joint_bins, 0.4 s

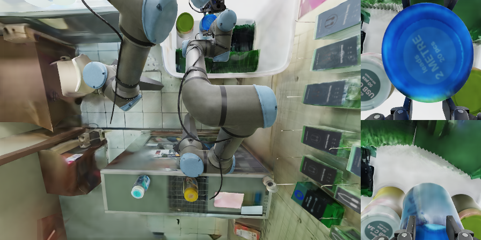R joints -46 -138 -95 -25 93 -191, 580 102 295, 7 17 -98, -82 57 3, 41. L joints -87 -137 -91 -47 89 127, 647 201 286, -13 -3 -99, -82 56 9, 40. Camera 242 -41 1257, -18 -10 -98, 70 -71 -6

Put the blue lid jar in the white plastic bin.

128 119 129 136 128 128 116 128 119 128 137 128 128 116
